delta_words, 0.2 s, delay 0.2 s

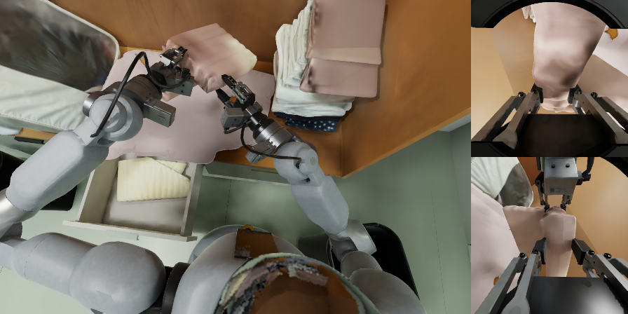R -45 553 391, -64 -2 77, 34 -90 26, 44. L -134 544 472, 37 37 85, -31 91 -26, 35. Camera 1280, 0 95 30, 100 0 0

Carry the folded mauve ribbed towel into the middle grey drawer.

R left 35 down 29 near 7 tipnear 6 ccw 6 tipleft 4 close 44 L left 43 down 28 near 17 tipnear 6 ccw 6 tipleft 4 close 35
